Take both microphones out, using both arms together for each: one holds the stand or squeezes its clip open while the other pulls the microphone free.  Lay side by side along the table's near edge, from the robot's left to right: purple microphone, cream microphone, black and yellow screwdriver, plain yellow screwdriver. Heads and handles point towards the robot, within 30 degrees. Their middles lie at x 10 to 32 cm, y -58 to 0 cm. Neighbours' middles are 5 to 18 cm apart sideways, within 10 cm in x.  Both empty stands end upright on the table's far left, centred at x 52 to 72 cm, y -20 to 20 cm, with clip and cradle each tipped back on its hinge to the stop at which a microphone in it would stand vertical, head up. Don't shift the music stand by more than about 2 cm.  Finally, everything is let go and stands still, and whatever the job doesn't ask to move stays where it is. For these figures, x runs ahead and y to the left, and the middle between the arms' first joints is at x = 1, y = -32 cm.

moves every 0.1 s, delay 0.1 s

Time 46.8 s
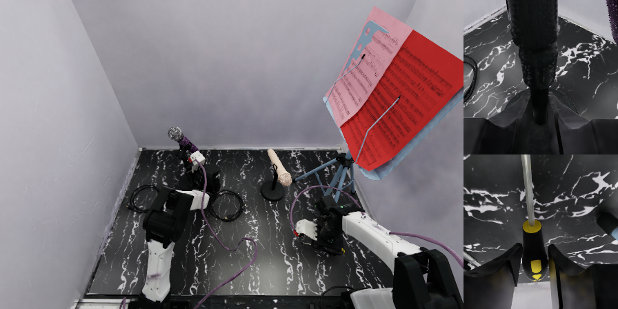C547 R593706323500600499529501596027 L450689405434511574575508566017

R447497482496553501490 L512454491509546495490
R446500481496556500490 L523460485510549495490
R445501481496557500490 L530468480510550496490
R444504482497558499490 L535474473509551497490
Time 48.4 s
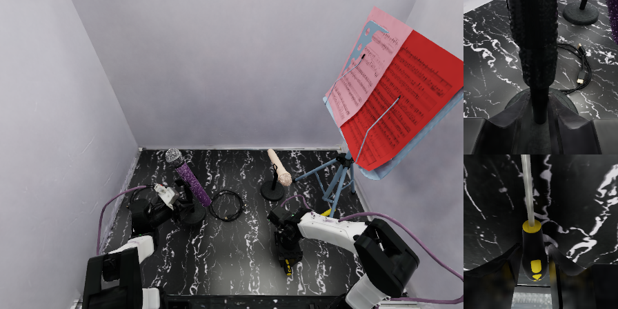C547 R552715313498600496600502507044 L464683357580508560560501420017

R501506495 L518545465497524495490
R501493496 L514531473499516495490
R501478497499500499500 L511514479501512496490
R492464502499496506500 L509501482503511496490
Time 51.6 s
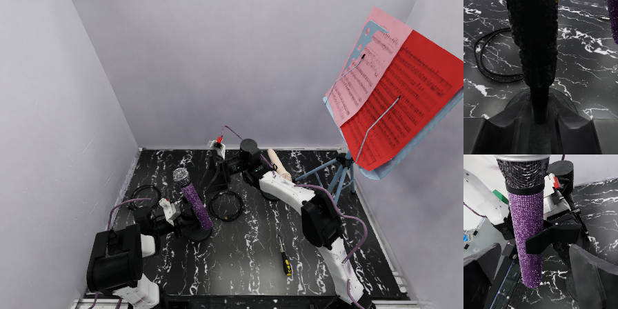C547 R476652354409499458464553577073 L468694348591505542542497409017

hold
R490497493 L500502500498499500490
R479495485499498499500 L500505498497499499490
R470494480499498499493 L500505498497499499490
R465494480499498499493 L501504498
R467505487498501498489 L501504498
R470516495496503496494 L501505498
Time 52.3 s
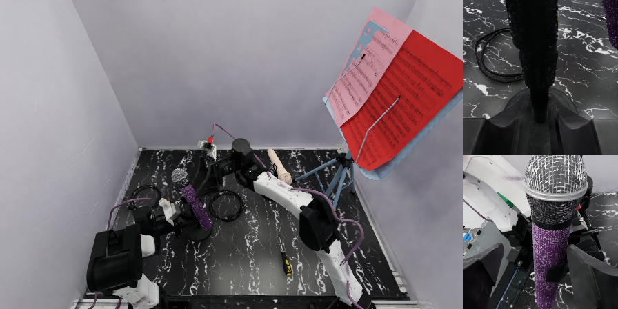C547 R468645347412499453459550576066 L468694348590505542543498410017

R479517498496503496500 L501506497496499499490
R486514500497502497500 L501506497496500499490
R492513504497502497460 L501506497496500499490
R495512506498502498460 L501506497496500499490
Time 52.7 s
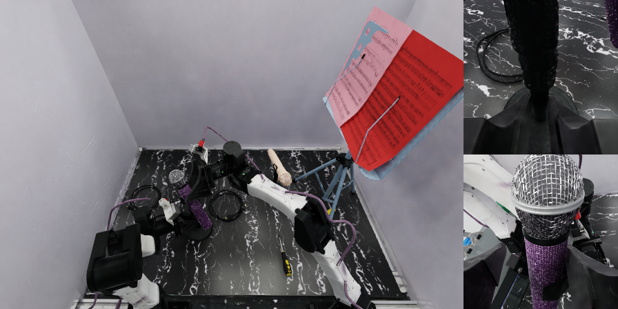C547 R463647345411499454461552576056 L468694348590505542543498410017

R496510504498501498460 L501506497496500499490
R498506501499500499461 L501506498495499499490
R503506497505500505461 L501505498495499499490
R508506492512500511461 L501505498496499499490
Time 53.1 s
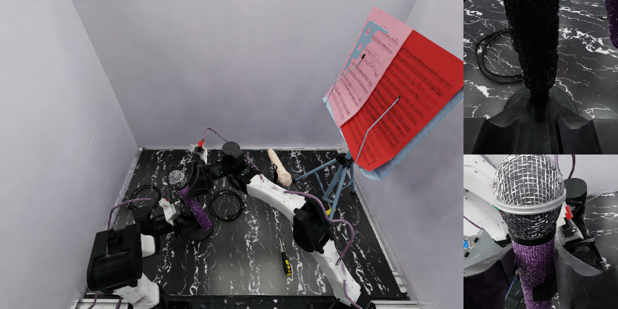C547 R462648346410500456463553576040 L468694348591505542542498409017

R512506487517500517490 L500504498496499499490
R516504482520499519490
R516505482523498521490
R516506482523498521490
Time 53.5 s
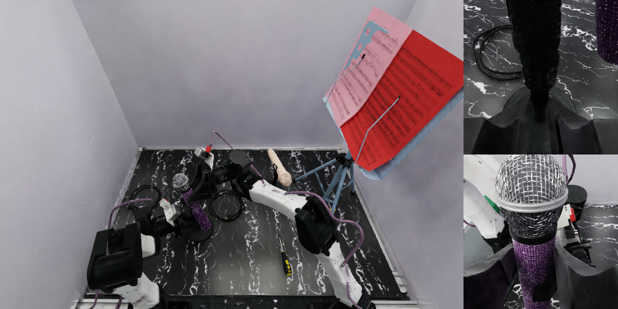C547 R465650344410493458458537583039 L468695348590506542543496410017

R516508481524498521490
R516509481525498521490
R515511482525498522490 L500497500500500500490
R515513482526498522490 L500496500501500500490
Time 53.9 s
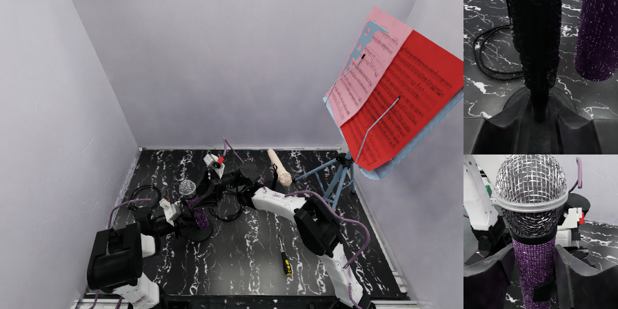C547 R468651341412485455453513588039 L468695348590506542543496410017

R512511485521498517490 L501496500
R508509489516499512490 L501496500
R502504495505499502490 L500496500
R497501499496499494490 L500496501
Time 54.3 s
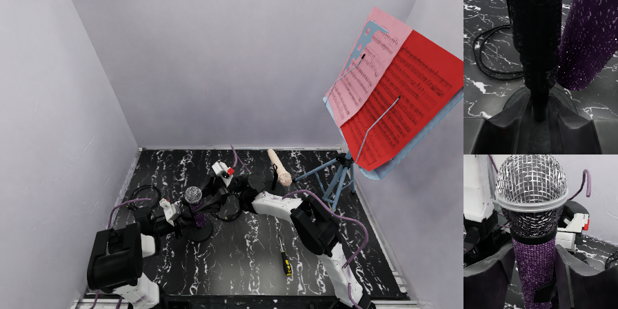C547 R470652338415480452453492588039 L468695348590506542543495410017

R498489500497500497490 L500496501
R499475500500502501490 L500496500
R502462497503502504490 L499497501
R504448495504502506490 L499497501503501501490
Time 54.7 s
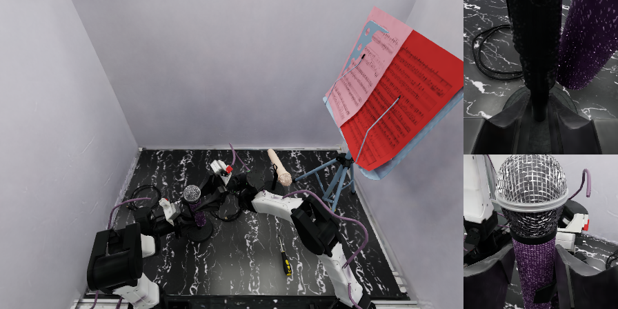C547 R470651339414481453452496588039 L468695348590506543543493410017

R505435493505502507490 L500499501504501501490
R508422491506502508490 L500500501503501501490
R510410490507503510490
R513403488507504511490 L500502500
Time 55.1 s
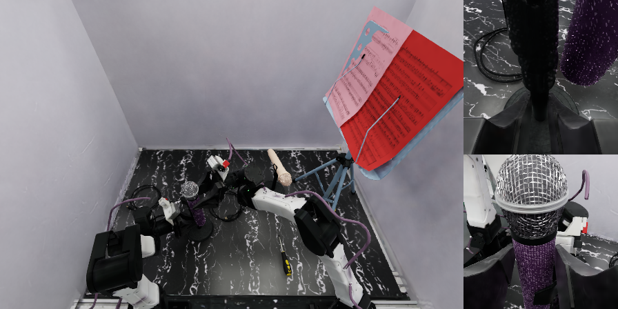C547 R469646339414483452451500587039 L468693348590505543543494410017

R514406488506504510490 L500502500
R514411488505504509490 L500503501
R511420492501503504490 L500502501
R508427494497502499490 L500501501502500501490
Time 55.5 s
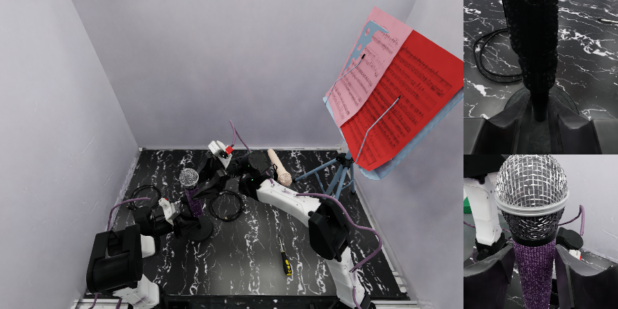C547 R470627337415483450451494587039 L468694348591505542542495410017

R507443495497502499490
R507459496497502500490
R506479498497503500490
R504490500496503499490
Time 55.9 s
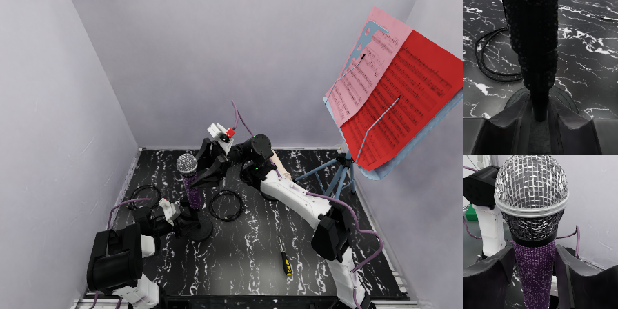C547 R471613336415483450450493586039 L468694348590505543543496410017

R504490500497503500490
R504488499498503501490
R504488499498503501490
R504489500499502502490
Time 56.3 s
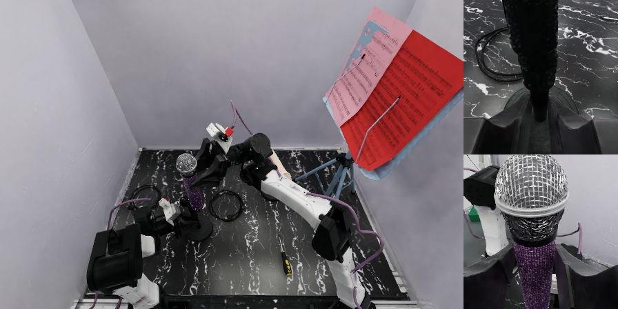C547 R472613335415484450450496586039 L468694348590505543543496410017

R502493501499502502490
R499499503
R497503503
R498503503
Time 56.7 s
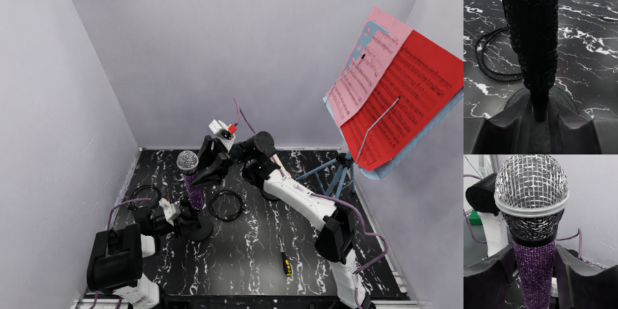C547 R472610335414482451451496587039 L468694348590505543543496410017

R498503502
R499504502
R498504501
R498504502
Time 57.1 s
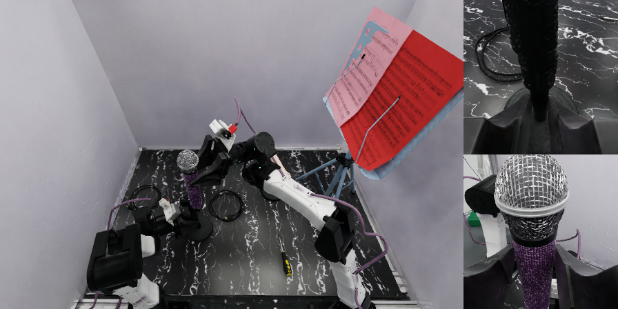C547 R473609335415482451452495587039 L468694348590505543543497410017

R498504501
R498504502
R498504502
R496505491500500496490 L500494501502501500490
R494505480501500494490 L500489502505502500490
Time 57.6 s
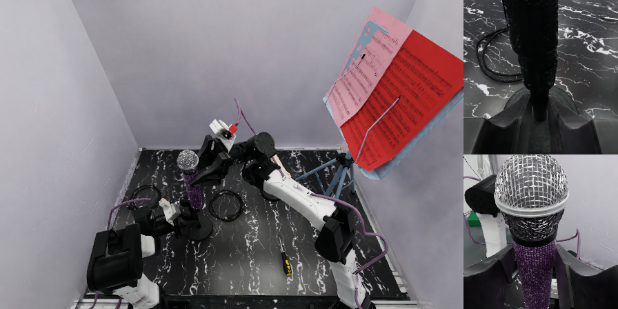C547 R472610335414482452452495587039 L468694348590505543543497410017

R494521463504501489490 L501471502504502500490
R497529444509502486490 L501455501503502500490
R505540440518503485490 L501459501
R510549447525504485490 L500473502
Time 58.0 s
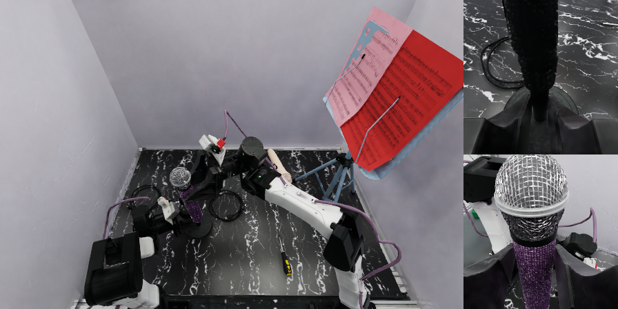C547 R469619325412492452452502588039 L468686348590504543543503410017

R514566464530503483490 L500495502495501498490
R515583476532502480490 L500506500491500498490
R518593484533499478490 L500505502494500498490
R523593485535495477490 L499503502495500499490
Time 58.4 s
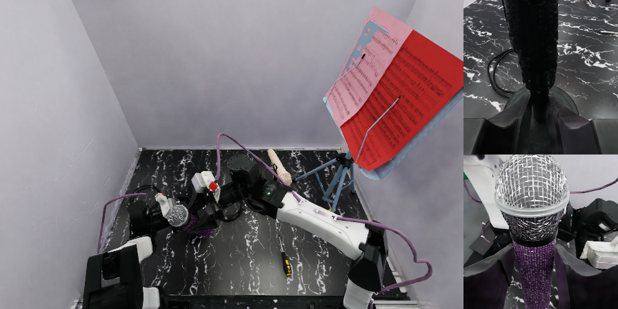C547 R471640313411523460456486589039 L468682348591504542542502409017

R529585484536488477490 L499501504
R532576485538483478490 L499498504
R534570487536478478490 L491494519500497500490
R536572489534475476490 L484491533500494500490
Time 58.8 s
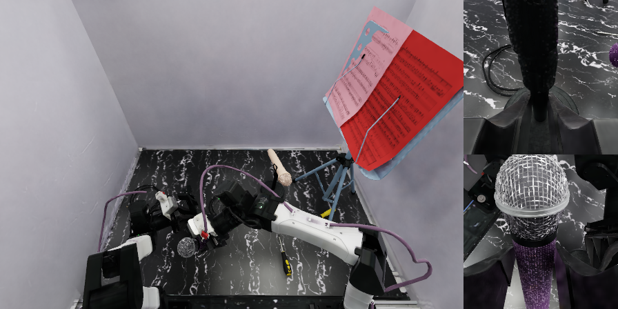C547 R479666311425557466443471577039 L468682349591504542542499409017

R537571490530472474490 L474488551499490500490
R537573491527470472490 L468485562499487501490
R538571491524467471490 L462484569500484501490
R540567491521465471490 L461486571499482501490
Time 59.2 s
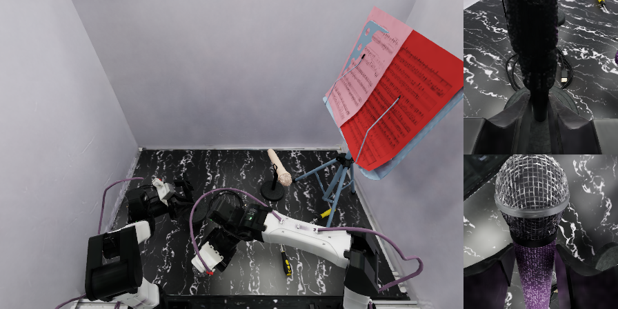C547 R488685310451583473420470552039 L461679366588504548548498412017

R541560491518464471490 L461491570498482500490
R541555491516463471490 L461492570499481500490
R537549491512467474490 L459493572500481500490
R533545491508471477490 L458492572501480501490
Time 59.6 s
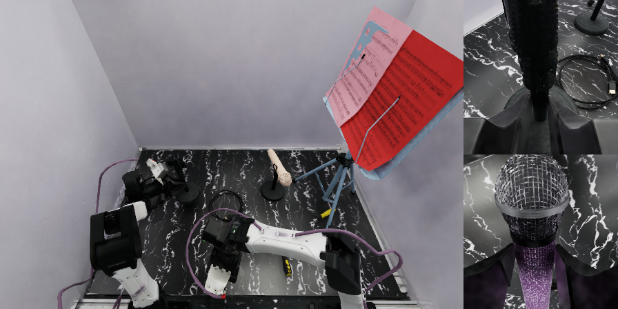C547 R496702310483597482403487519039 L451678387580506559559495420017

R526539492503479483490 L457493573502479501490
R520534492500485488490 L457493573502478501490
R515531491497491492490 L457495572502477501490
R509530490496494495490 L455496572502476500490
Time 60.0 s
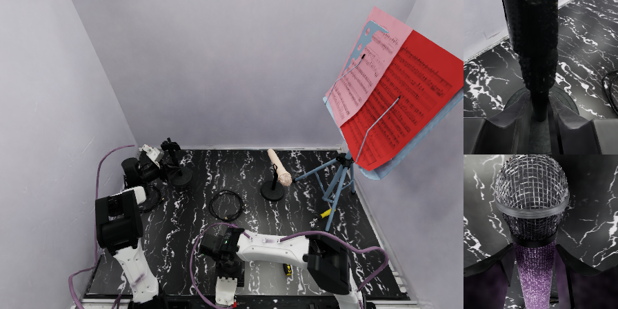C547 R501711310498599486400498505039 L442679406572506569569496428017

R505522490496496497490 L458501566501476500490
R505519489495496497490 L461505560501477500490
R505518488494496497521 L471512541501481500490
R505518488494496497521 L479516525501486500490
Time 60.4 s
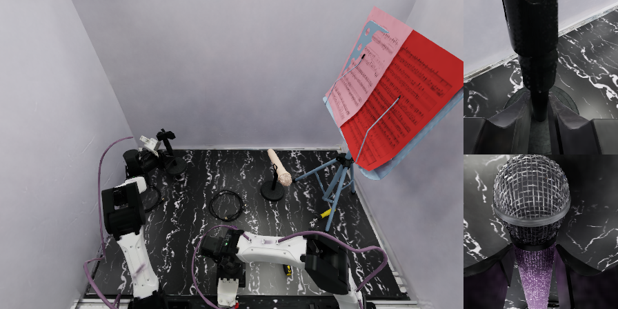C547 R502713310498599488400499503039 L431684425558509581581495442017

R505518488494497497520 L487518512502490500490
R506512488494497496500 L491515508504493501490
R505491489495498497500 L492514507506494502490
R505477489494499498500 L493517505506494502490
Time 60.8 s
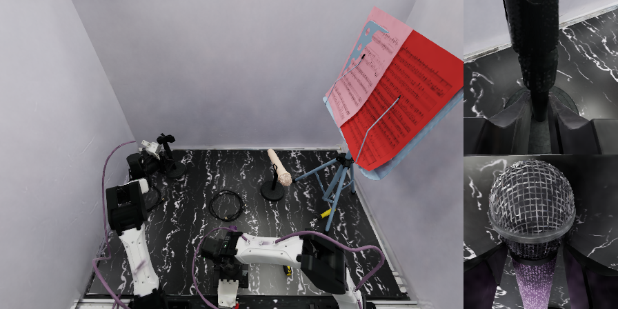C547 R501716310499599488400499501059 L429694428554512584584491447017

R510462493494505500500 L494516504504495501490
R511448497494512502500 L495515502502495500490
R521440505494525507500 L495514500499495499539
R529435511494537511500 L495514499498495499539
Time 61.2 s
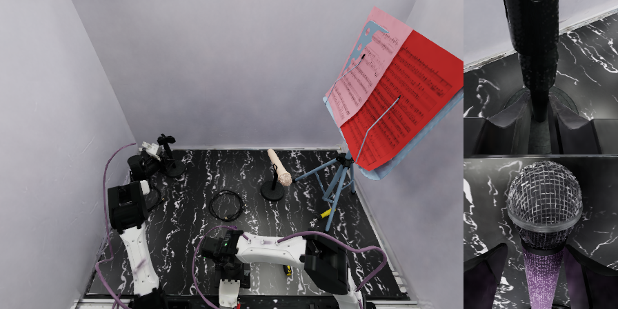C547 R504709309500599486400501506059 L428695430553508584585496447020

R539440517493546513500 L495513498497495499534
R546451516492550512500 L495514497497495499500
R545463514491551512505 L489510486496495499500
R542468514491552512505 L483505474496495499500
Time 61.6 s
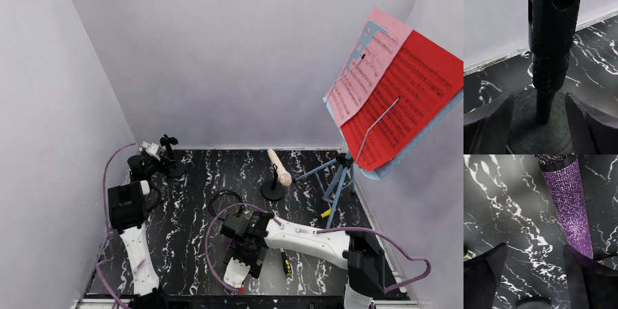C547 R516695316484598488410491543059 L428695430553507585585497447055

R540469514491552514506 L485501458495496498500
R539469515492552515500 L485485449498497498500
R538471514493551516500 L514475449501501499500
R538473513493551516500 L544477452503506499500
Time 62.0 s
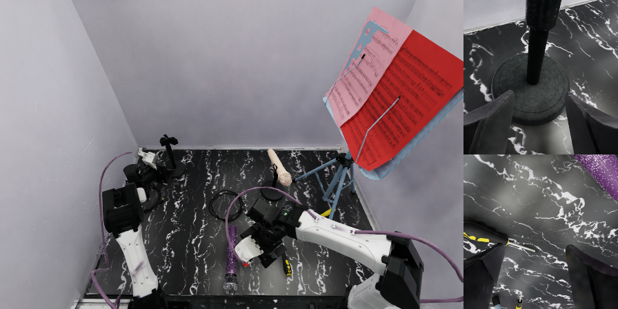C547 R531688322470595497443485581065 L425700418550512585586489451055

R538475512494550517500 L574488463503510499500
R538477512495550517500 L594497472502514499500
R538478512496550518500 L599499482504514500500
R537478513497550519500 L594496486505512501500
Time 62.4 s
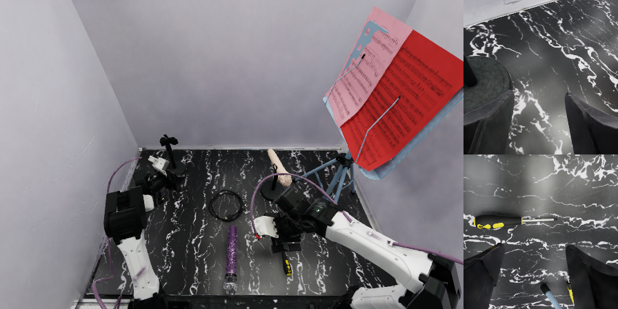C547 R547682326460591514497483598065 L451698406564511576577489437055

R538479514498550519505 L587492490508510501500
R538479514500550519505 L584491492508508500500
R539479514501549519505 L583494490508508500500
R540479514503549518500 L584500489507507499500
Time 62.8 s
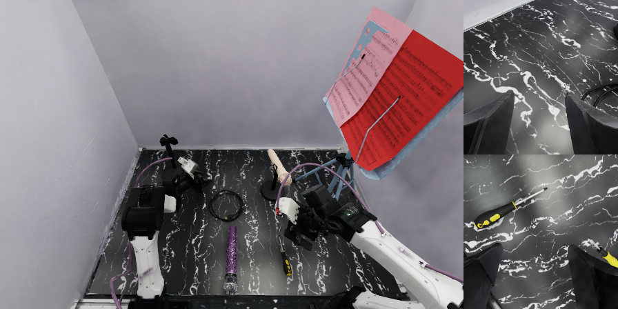C547 R560677329459585534546486588070 L481695402576505565565496424055

R540479513504548518500 L583506487506507499500
R539479512505547518500 L583509487505506498500
R536480511506543518500 L582504486506505497500
R535481510507541517500 L581499485508505496500
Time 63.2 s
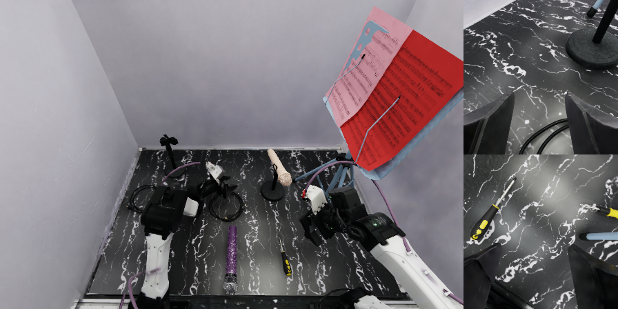C547 R573673331468578554582493557071 L510697395585501553553500415055

R522485508506528513500 L580498481508504495500
R510488507505517509500 L579499478508504494500
R501491506504508506500 L550500486505500495500
R499492506503505504500 L523499497503497497500
